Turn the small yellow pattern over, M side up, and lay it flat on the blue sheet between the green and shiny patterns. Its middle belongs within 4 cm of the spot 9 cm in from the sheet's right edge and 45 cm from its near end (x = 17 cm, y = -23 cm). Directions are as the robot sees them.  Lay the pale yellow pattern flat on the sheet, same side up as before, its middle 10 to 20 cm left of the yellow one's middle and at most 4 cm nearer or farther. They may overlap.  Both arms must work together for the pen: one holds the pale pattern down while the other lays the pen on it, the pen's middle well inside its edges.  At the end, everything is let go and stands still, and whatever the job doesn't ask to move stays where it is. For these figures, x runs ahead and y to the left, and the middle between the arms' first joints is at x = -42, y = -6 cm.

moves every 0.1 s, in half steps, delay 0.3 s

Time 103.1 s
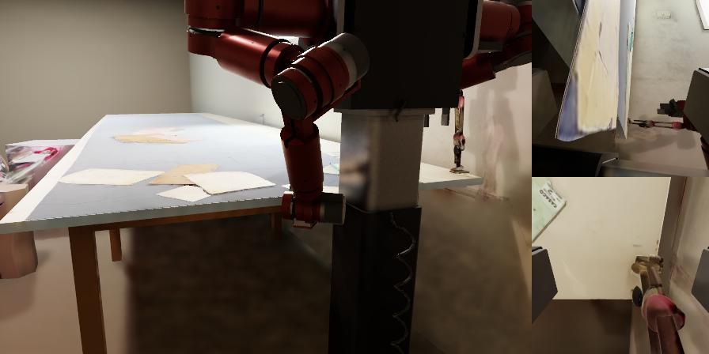C513 R647534595504600499594496535078e615511561 L532569509532511594504401511077e511504405

L503500505
hold
hold
hold
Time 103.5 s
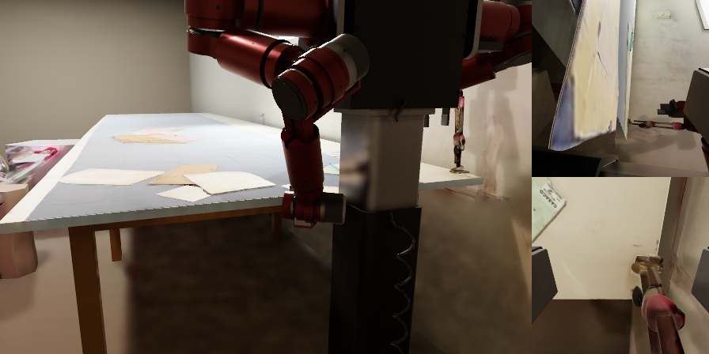C513 R647534595504600499594496535078e615511561 L532569510532511594504401511077e511505406

hold
L500500500503500499460
L500500500503500499460
L500500500499500502460
L500500500500500500460
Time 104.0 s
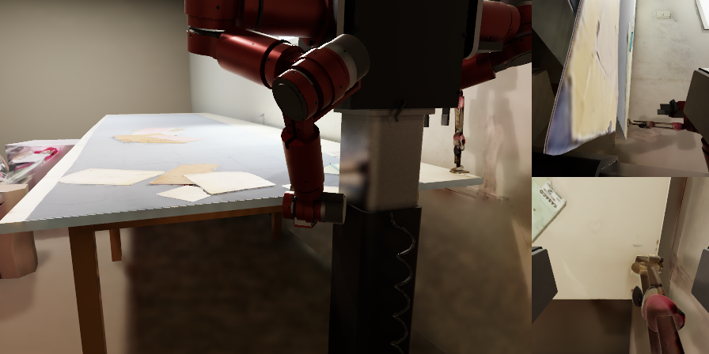C513 R647534595504600499594496535078e615511561 L532569510532510594503401510060e511505406

L500500500501500498472
L500500500500500500492
hold
hold
